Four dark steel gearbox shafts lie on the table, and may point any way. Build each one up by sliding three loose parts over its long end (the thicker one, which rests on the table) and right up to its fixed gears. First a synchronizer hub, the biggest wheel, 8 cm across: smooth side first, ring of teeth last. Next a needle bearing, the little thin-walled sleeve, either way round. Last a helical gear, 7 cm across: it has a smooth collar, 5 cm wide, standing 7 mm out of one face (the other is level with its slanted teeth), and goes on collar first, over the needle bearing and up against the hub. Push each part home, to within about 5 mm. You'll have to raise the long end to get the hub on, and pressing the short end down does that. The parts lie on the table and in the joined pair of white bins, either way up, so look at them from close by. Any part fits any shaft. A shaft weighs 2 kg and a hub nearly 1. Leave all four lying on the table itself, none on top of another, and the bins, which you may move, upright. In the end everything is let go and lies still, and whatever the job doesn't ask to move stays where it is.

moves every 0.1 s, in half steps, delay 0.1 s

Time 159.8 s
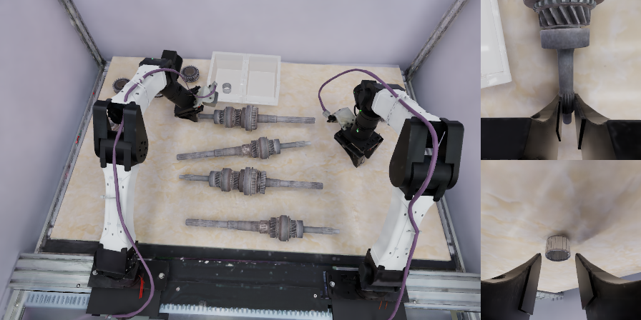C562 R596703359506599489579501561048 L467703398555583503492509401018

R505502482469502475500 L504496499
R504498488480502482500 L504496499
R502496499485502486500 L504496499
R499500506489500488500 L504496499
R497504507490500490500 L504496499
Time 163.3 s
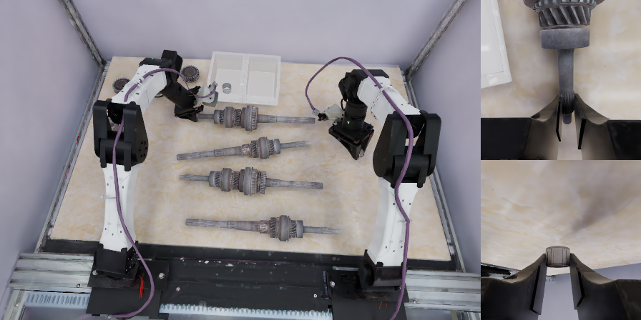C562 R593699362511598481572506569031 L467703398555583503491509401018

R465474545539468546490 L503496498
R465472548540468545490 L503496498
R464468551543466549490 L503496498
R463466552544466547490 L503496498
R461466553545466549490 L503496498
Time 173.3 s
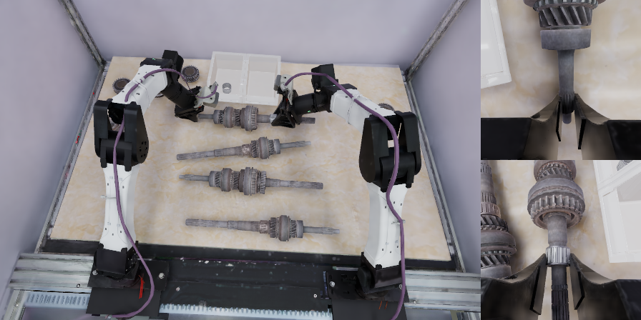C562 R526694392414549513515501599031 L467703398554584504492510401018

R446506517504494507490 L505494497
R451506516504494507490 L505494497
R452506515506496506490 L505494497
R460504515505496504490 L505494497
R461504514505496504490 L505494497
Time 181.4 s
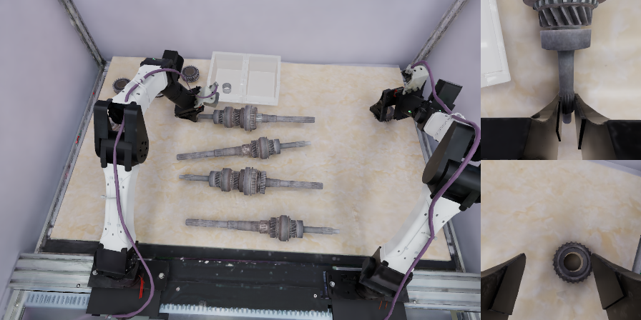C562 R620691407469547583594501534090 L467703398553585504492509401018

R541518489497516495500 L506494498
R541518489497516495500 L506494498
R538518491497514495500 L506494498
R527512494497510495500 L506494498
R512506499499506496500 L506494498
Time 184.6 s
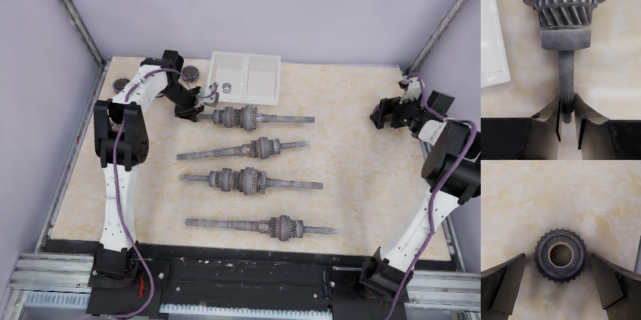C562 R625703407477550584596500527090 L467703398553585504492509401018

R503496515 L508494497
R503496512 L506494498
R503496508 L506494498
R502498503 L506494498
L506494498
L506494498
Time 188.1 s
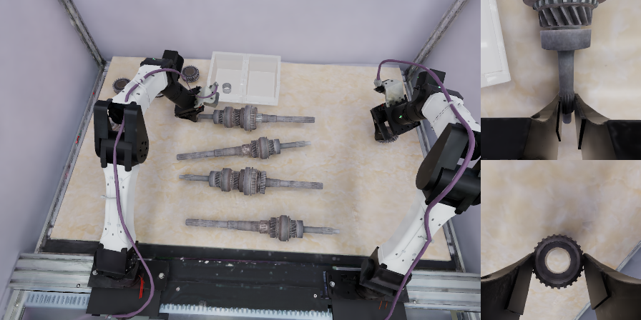C562 R617696380489592538590493544068 L467703398553585504492509401018

R488444407456484467490 L506494498
R488444404454484468490 L506494498
R490446403454484468490 L506494498
R490452400453486469490 L506494498
R491460395450486469490 L506494498
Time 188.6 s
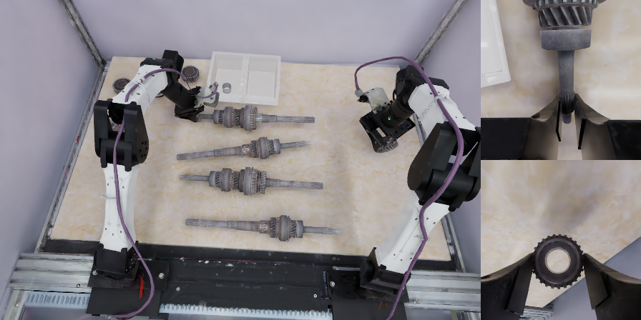C562 R612693367503599511583491554068 L467703398553585504492509401018

R492462392447486468490 L506494498
R493466394446486467490 L506494498
R492472392443488466490 L506494498
R493492404449488467490 L506494498
R492510414453490469490 L506494498
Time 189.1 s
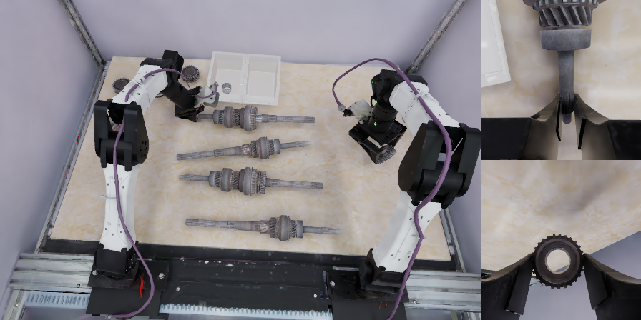C562 R608691358517598493577491563068 L467703398553585504492509401018

R498524419456492474490 L506494498
R508526422459496479490 L506494498
R514518428463498484490 L506494498
R518508434469498487490 L506494498
R517502440472498487490 L506494498
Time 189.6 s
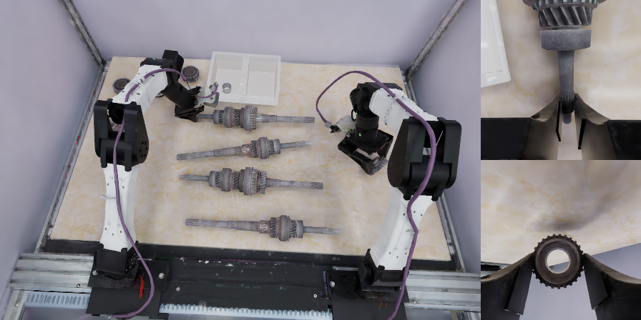C562 R604698352525595480574495567068 L467703398553585504492509401018

R516500441475496488490 L506494498
R515498444473496489490 L506494498
R513500445473496489490 L506494498
R511502444473496492490 L506494498
R511504444473498492490 L506494498
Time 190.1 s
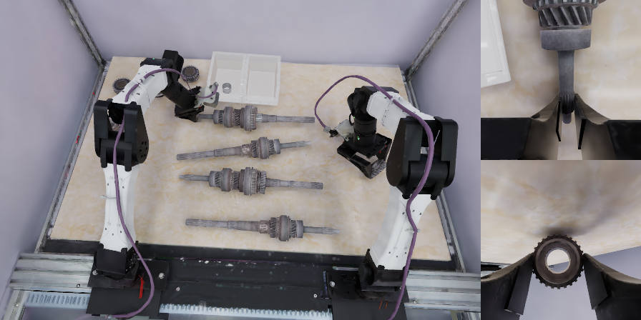C562 R605700350527594478573495568068 L467703398553585504492509401018

R511504444473498492490 L506494498
R511502444474500494490 L506494498
R511502444475500495490 L506494498
R511502444475500495490 L506494498
R511502444475500495490 L506494498
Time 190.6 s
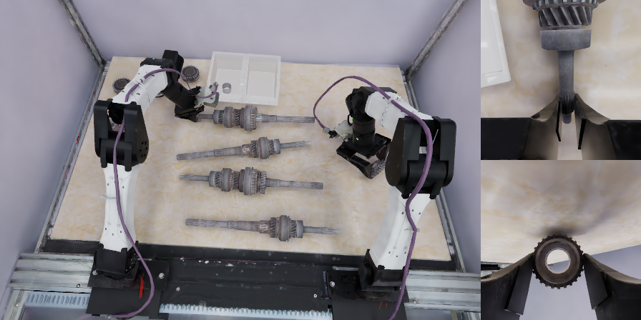C562 R605700350529593477572494569068 L467703398553585504492509401018

R507502449476500497490 L506494498
R502500460481500501490 L506494498
R499498474487500502490 L506494498
R498498482492502503490 L506494498
R497498488495502503490 L506494498
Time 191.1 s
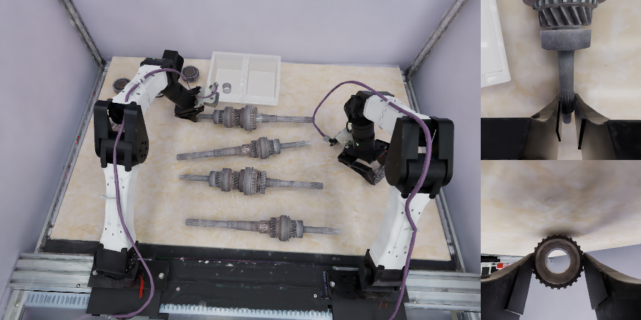C562 R606700345532590470572498570068 L467703398553585504492509401018

R498498489 L506494498
R498498494 L506494498
R499498496 L506494498
L506494498
L506494498
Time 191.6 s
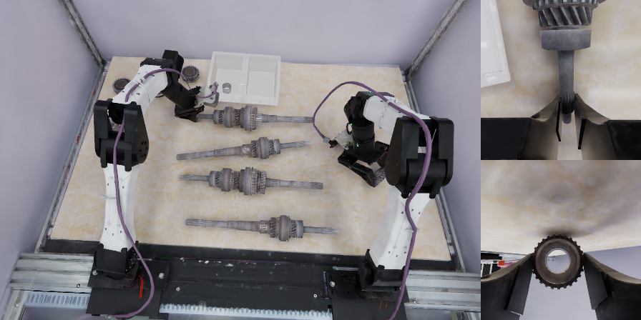C562 R606700343531589468572500570068 L467703398553585504492509401018

L506494498
L508494497
R501498504500500500519 L506494498
R501498504502500499519 L506494498
R501498504502500499518 L506494498
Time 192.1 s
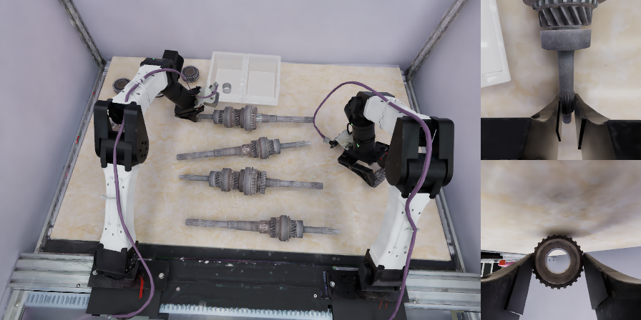C562 R606700342530589466572502569084 L467703398553585504492509401018

R500500507 L506494498
R501500509 L506494498
R500500507 L506494498
R500500507 L506494498
R498498511514498510500 L506494498
R496498515526496521500 L506494498
R493496519537496533500 L506494498
R493484529549494540500 L506494498
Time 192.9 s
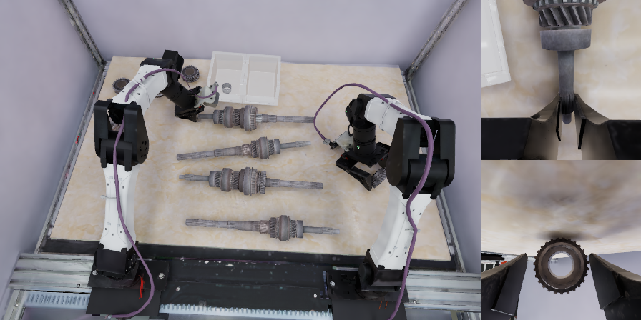C562 R605702340525591468573504568086 L467703398553585504492509401018

R490478543550492538500 L508494497
R487484545547490533500 L506494498
R485490542540488531500 L506494498
R484494537536488529500 L506494498
R489488534543488531500 L506494498
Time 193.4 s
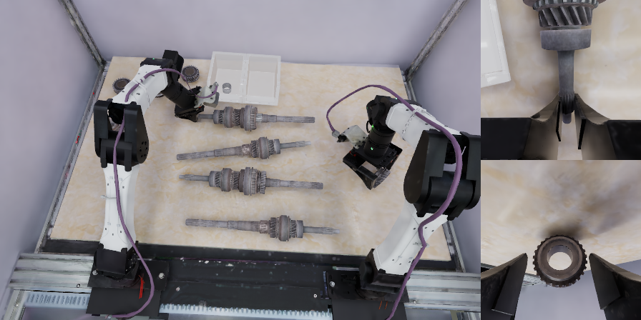C562 R605700343508599486573503568086 L467703398553585504492509401018

R492482534550490534500 L506494498
R492478532555490538500 L506494498
R491474537559490540500 L506494498
R491476540560488542500 L506494498
R489476541560486542500 L506494498
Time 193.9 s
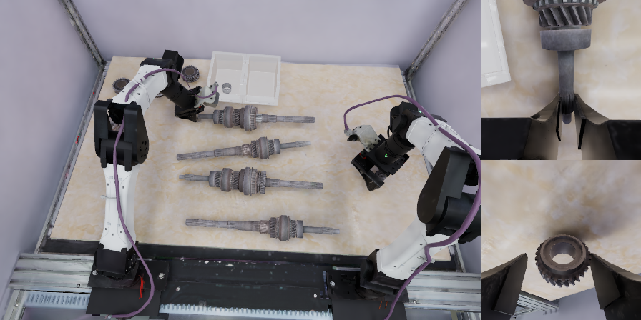C562 R605700341488599506573505568086 L467703398553585504492509401018

R488474542561486541500 L506494498
R488472542563486539500 L506494498
R488468542565486538500 L506494498
R489466541566486537500 L506494498
R491466540568486536500 L506494498
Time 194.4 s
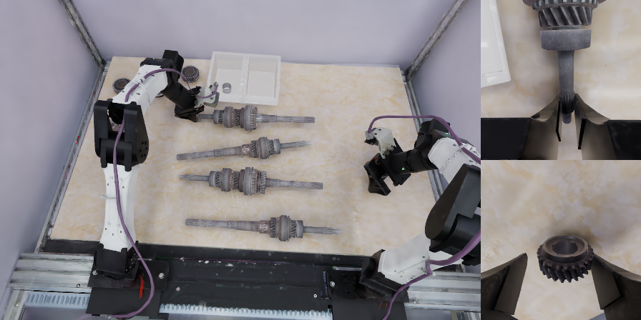C562 R604699341464588531573506568086 L467703398553585504492509401018

R493466539568486536500 L506494498
R493466536570486535500 L506494498
R495466535568486533500 L506494498
R494472531558488526500 L506494498
R496478527547490519500 L508494497
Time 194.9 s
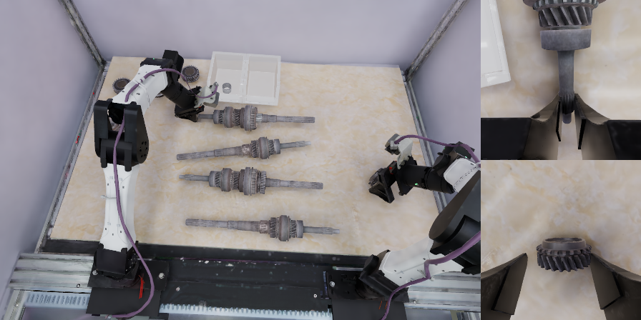C562 R605698341447567552573504568086 L467703398553585504492509401018

R496488522536492514500 L506494498
R500492517529496511500 L506494498
R502494513525498512500 L506494498
R503494512523498509500 L506494498
R501490516521496505500 L506494498
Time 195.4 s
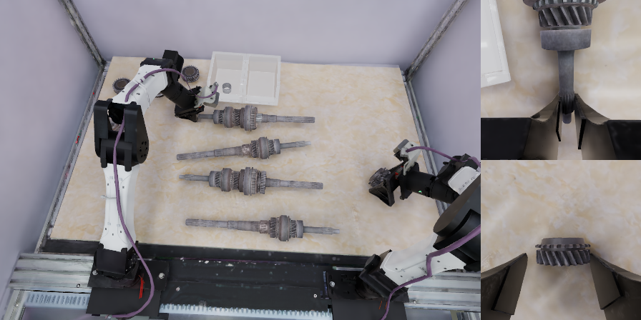C562 R605699341443559557573505568086 L467703398553585504492509401018

R500488517521496503500 L506494498
R497486517520494501500 L506494498
R497486517520496501500 L506494498
R497486517517496500500 L506494498
R497486517517496500500 L506494498
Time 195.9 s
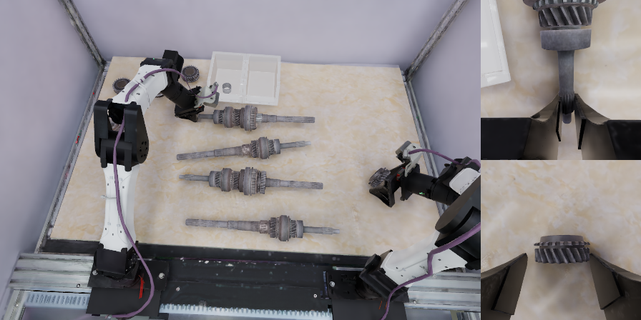C562 R605700341442556559573505568086 L467703398553585504492509401018

R498486516514496500500 L506494498
R501488512512496499500 L506494498
R500492507507498500500 L506494498
R501496504 L506494498
L506494498
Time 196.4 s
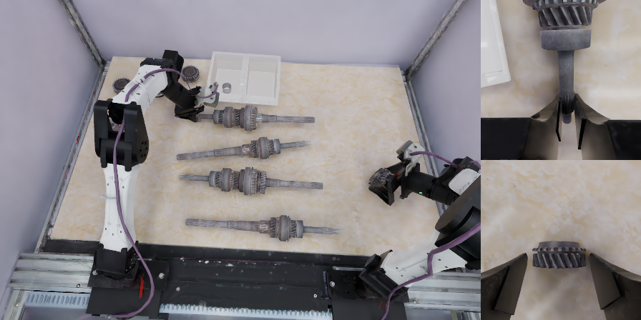C562 R605698343441552562572500569086 L467703398553585504492509401018

L506494498
L508494497
L506494498
R501502497497500499464 L506494498
R501502497497500499464 L506494498
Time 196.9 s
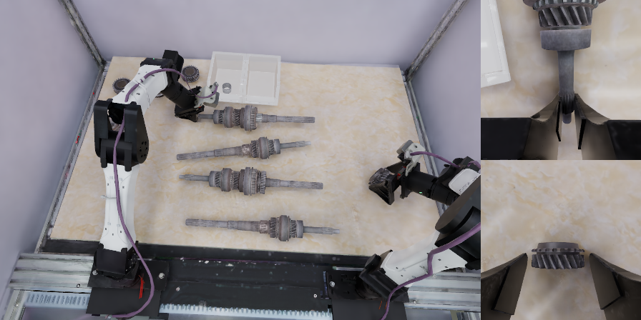C562 R605698344441552562572500569077 L467703398553585504492509401018

R502502499497500499473 L506494498
R502500499499500498484 L506494498
R502500499499500498484 L506494498
R502500499499500498484 L506494498
R502484499 L506494498
R501466497497500499490 L506494498
R490450514501494497490 L506494498
R479434533504486492490 L506494498
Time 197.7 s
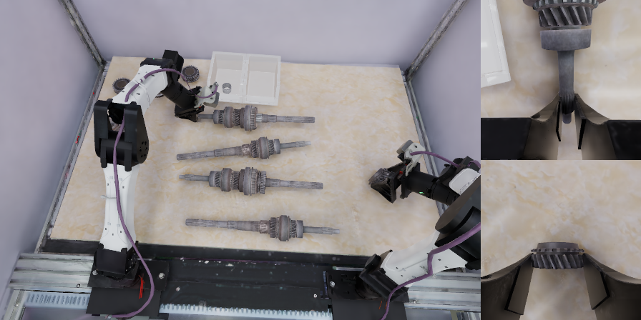C562 R605698343441553561572501569067 L467703398553585504492509401018

R464432561511474488490 L506494498
R448438576513468487490 L506494498
R453454563510472490490 L506494498
R452468561509474492490 L506494498
R452480561506472494490 L506494498
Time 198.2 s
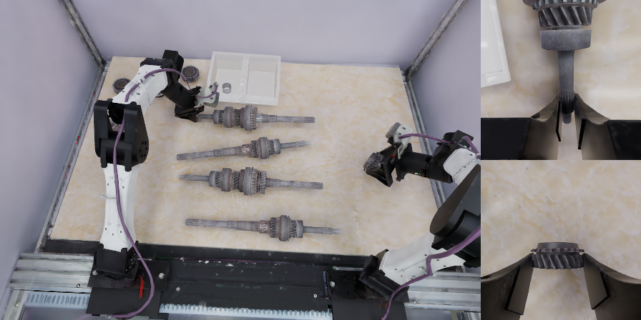C562 R598690352435555553560493580067 L467703398553585504492509401018

R460482556506476494490 L506494498
R452480564509470492490 L506494498
R448478566510468490490 L506494498
R456478559510472493490 L506494498
R447480565512468492490 L506494498
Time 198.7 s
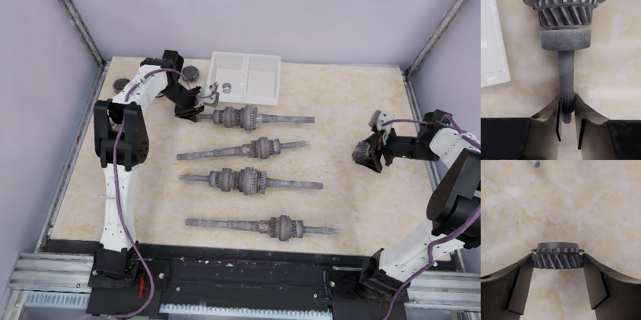C562 R589690364429558540543490590067 L467703398553585504492509401018

R444480564512468492490 L506494498
R448480562509470492490 L506494498
R446478570513470491490 L506494498
R450478572513472491490 L506494498
R454476572516476492490 L506494498
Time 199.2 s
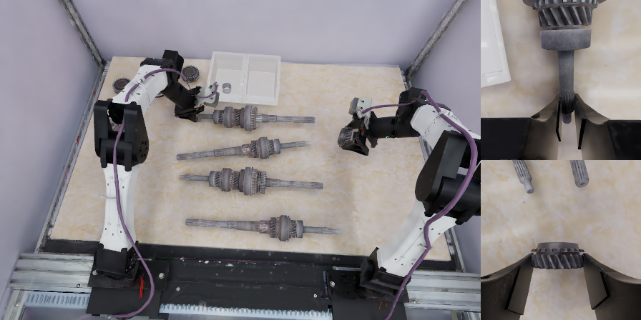C562 R580690375426561529525485596067 L467703398553585504492509401018

R462478562514480493490 L506494498
R460482544512482497490 L506494498
R461486531509486499490 L506494498
R461488529509488499490 L506494498
R462488526509488499490 L506494498
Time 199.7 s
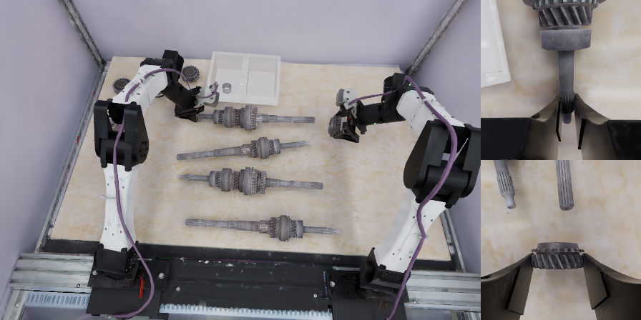C562 R574691383425562524516481597067 L467703398553585504492509401018

R466484525509490499490 L506494498
R472480526510490500490 L506494498
R475480524510492500490 L508494497
R475480524510492500490 L506494498
R472480524510492500490 L506494498
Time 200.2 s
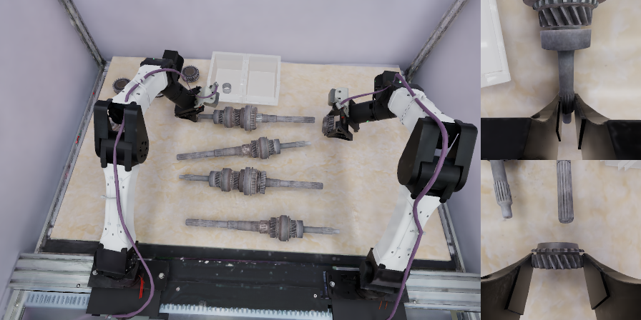C562 R570692385425562521511481598067 L467703398553585504492509401018

R474480522510492500490 L506494498
R479478519510494500490 L506494498
R484476516510496500490 L506494498
R488476515510496500490 L506494498
R488476515508496502490 L506494498
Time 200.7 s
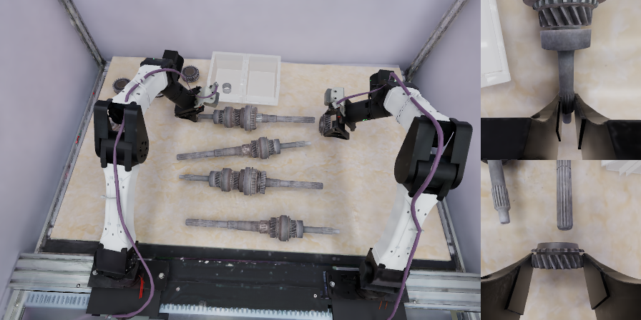C562 R568693386425563520510481598067 L467703398553585504492509401018

R489476512508496502490 L506494498
R489476512508498502490 L506494498
R491484508506498501490 L506494498
R493488504 L506494498
R498488504 L506494498
R499490503 L506494498
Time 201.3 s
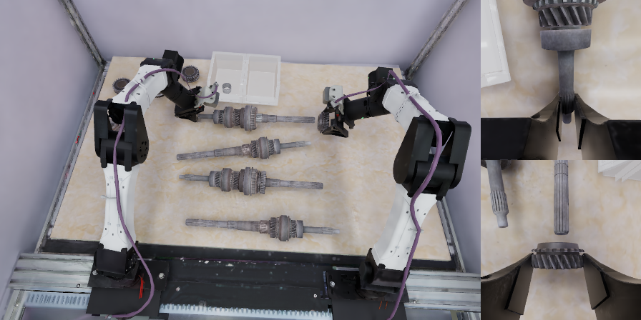C562 R567691387425563520508479597067 L467703398553585504492509401018

R499492503 L506494498
R501492502 L506494498
R500492500 L506494498
R498492501 L506494498
R499492503 L506494498
R501492502 L506494498
R501492502 L506494498
R500494500 L506494498
R500494500 L506494498
R500494500 L506494498
R500494500 L506494498
R500494500 L506494498
R498494501 L506494498
R496492501502498503490 L506494498
R494492502503498505490 L506494498
R494492502503498505490 L506494498
R494492502503498505490 L506494498
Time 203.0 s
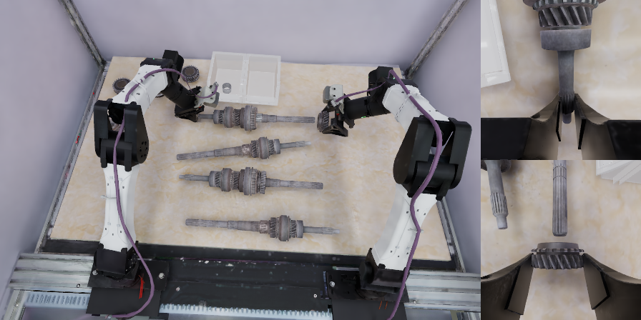C562 R566690387424561520508478597067 L467703398553585504492509401018

R494492502503496505490 L506494498
R495494503503496505490 L506494498
R496494505505498504490 L508494497
R493498504 L506494498
R489502502 L506494498
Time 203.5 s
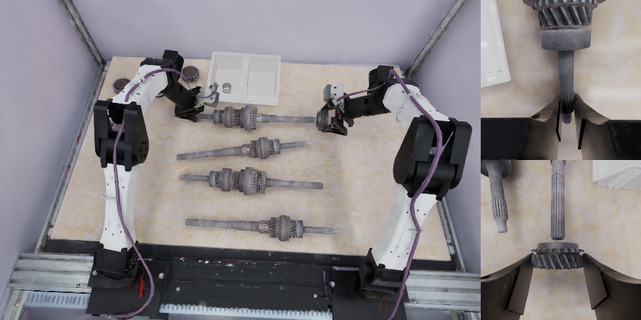C562 R566689388422559520508477597067 L467703398553585504492509401018

R485504503500498500490 L506494498
R483506504 L506494498
R481506503 L506494498
R477506501 L506494498
R475506502499498498490 L506494498
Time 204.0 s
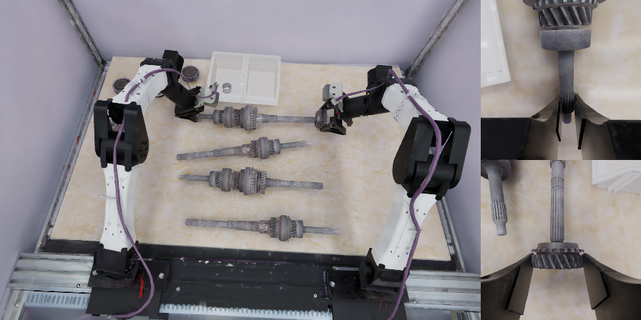C562 R564688388422559520507476597067 L467703398553585504492509401018

R478506503 L506494498
R484508501 L506494498
R491508501 L506494498
R497508502 L506494498
R498508501 L506494498
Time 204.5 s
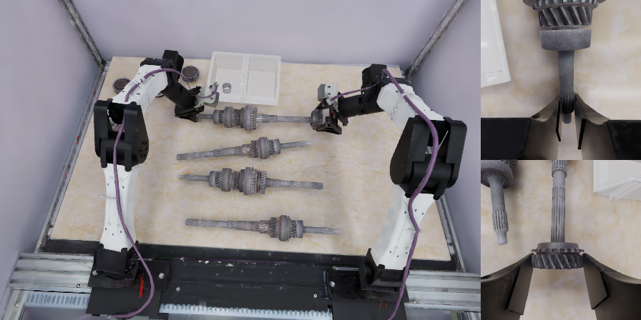C562 R561688388421559519506476597067 L467703398553585504492509401018

R498508501 L506494498
R498508501 L506494498
R498508501 L506494498
R499508498 L506494498
R501508497 L506494498
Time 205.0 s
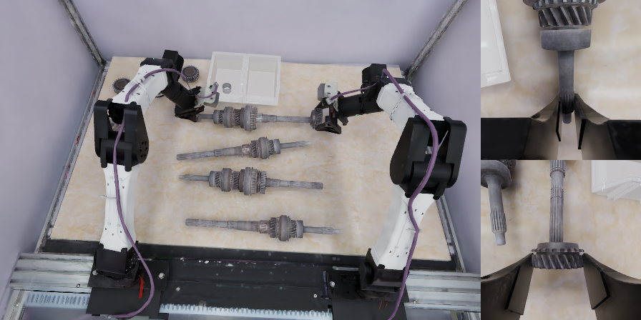C562 R561688389421558520506476597067 L467703398553585504492509401018

R501508497 L506494498
R501508497 L506494498
R501508497 L506494498
R503508498 L506494498
R505506497 L506494498
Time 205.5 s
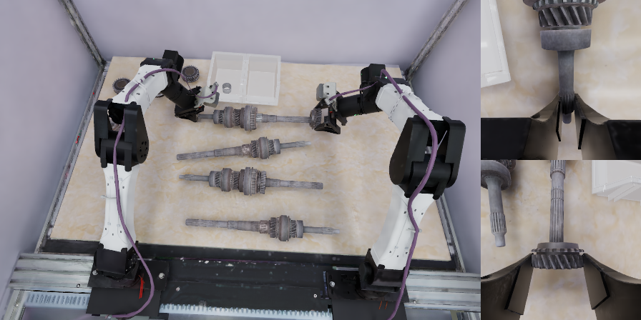C562 R560689389421559520506476597067 L467703398553585504492509401018

R506504498 L506494498
R504504499 L506494498
R504502499 L506494498
L506494498
L508494497
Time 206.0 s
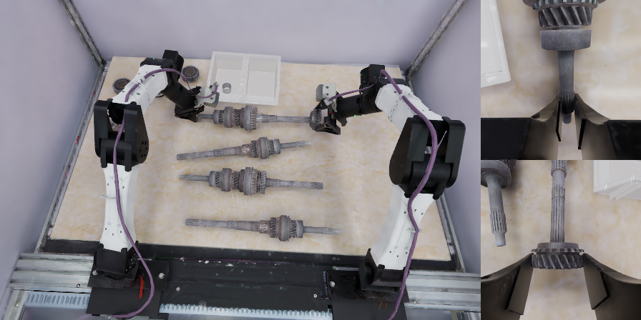C562 R561689388422559519506476597067 L467703398553585504492509401018

R482504502492504498490 L506494498
R460508505484506498490 L506494498
R437514507477508499490 L506494498
R416516511472510497490 L506494498
R408518521469512497490 L506494498
R405524521463516496490 L508494497
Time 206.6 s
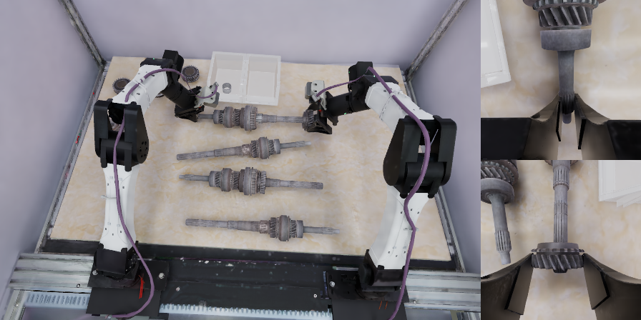C562 R551689389425564516509485599067 L467703398553585504492509401018

R405522528471516496490 L508494497
R411518533478516496490 L508494497
R435514532486514497490 L506494498
R439512524492512498490 L506494498
R442512518496510498490 L506494498
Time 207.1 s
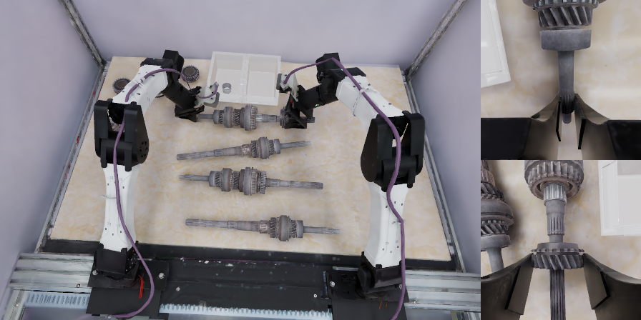C562 R536691391427567512514497599067 L467703398553585504492509401018

R439510517501508497490 L506494498
R450508519 L506494498
R451508516 L506494498
R452506515 L503494498
R450506515502500506490 L503494498
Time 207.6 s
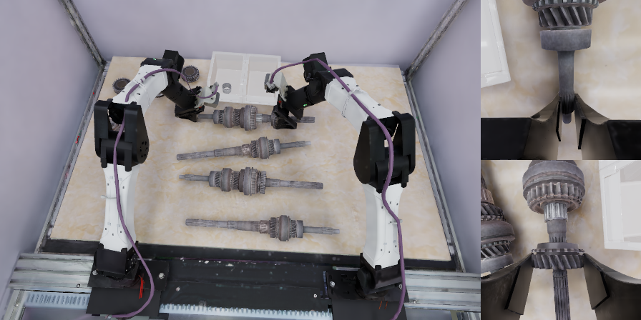C562 R530692392431571514518498598067 L467703398552585504492509401018

R452506515502498506490 L503494498
R454504514502498506490 L503494498
R455502516503496508490 L503494498
R455500516503496508490 L503494498
R452500515504496507490 L503494498
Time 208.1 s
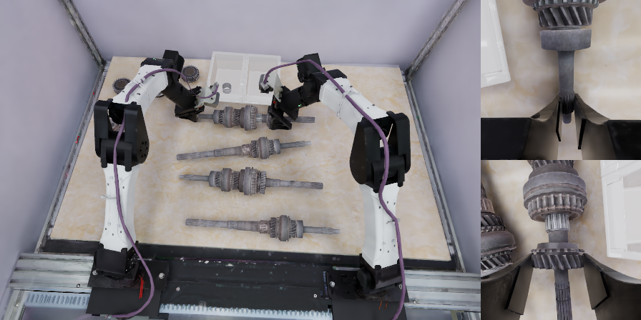C562 R527693392431571514518498598067 L467703398552585504492509401018

R456502510503496508490 L503494498
R463502506501496509490 L503494498
R468502507500496507490 L503494498
R468502507500496507490 L503494498
R468502507501496509490 L505494497
R470502506500496507490 L503494498
R470502506501496509490 L503494498
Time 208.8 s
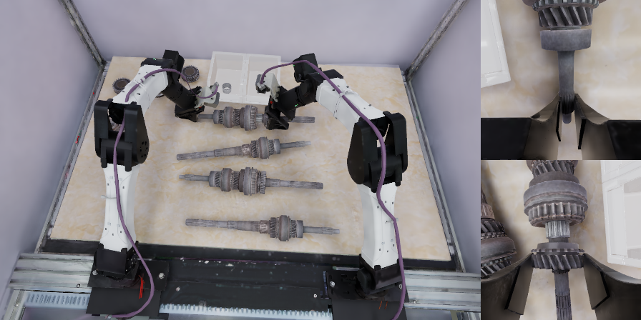C562 R525694392431571514518498598067 L467703398552585504492509401018

R473500506500496507490 L503494498
R480500506500496507490 L503494498
R491498504 L503494498
L503494498
L503494498
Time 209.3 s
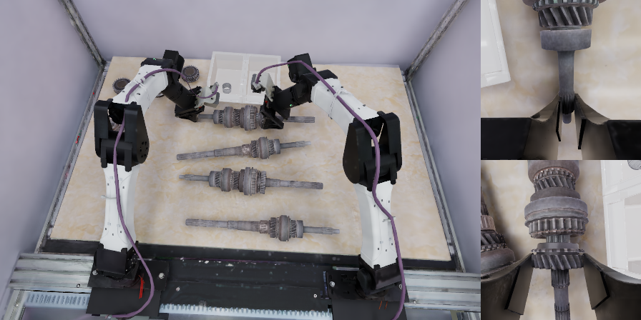C562 R521694393429569513517498599067 L467703398552585504493509401018

L504494499
L504494499
L503494498
L503494498
L503494498
L503494498
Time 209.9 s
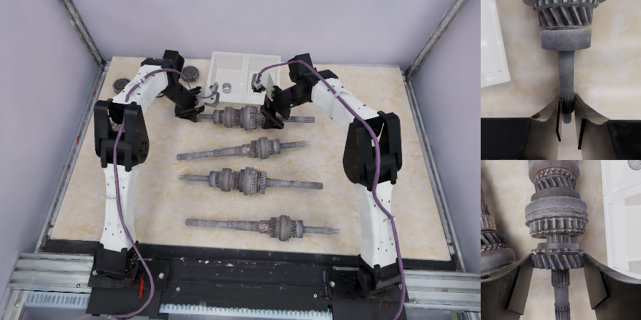C562 R521694393428569513516499599067 L467703398552585504493509401018

R498502504 L503494498
R493504504501498502490 L504494499
R487504506501492509490 L504494499
R482502505502488513490 L504494499
R481504508504486517490 L503494498
R481504511507486517490 L503494498
R486504507506492508490 L504494499
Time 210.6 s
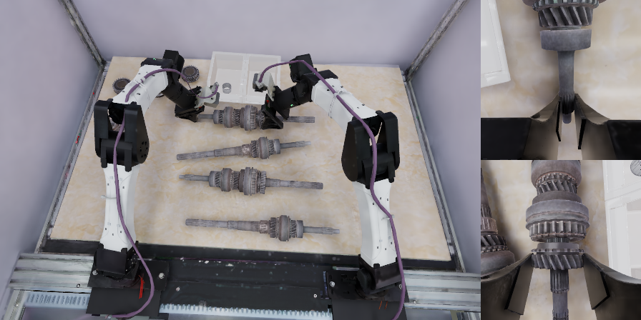C562 R519695393424564509513502599067 L467703398552585504493509401018

R491508501501498502490 L504494499
R489506502 L503494498
R486504505502500496490 L504494499
R482504505504498495490 L503494498
R479504505504498495490 L504494499
